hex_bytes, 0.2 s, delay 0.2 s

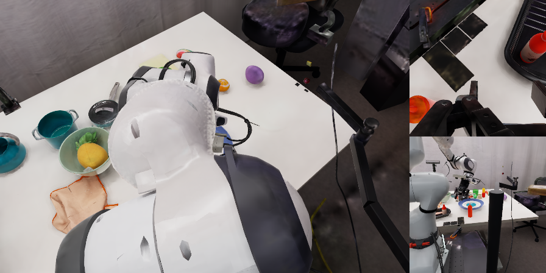R -46 723 315, -8 79 -60, -99 -1 12, 60. Camera 857, -1 83 55, 100 1 0

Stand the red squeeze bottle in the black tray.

7BF72C7AB7FA7B77FE4FF
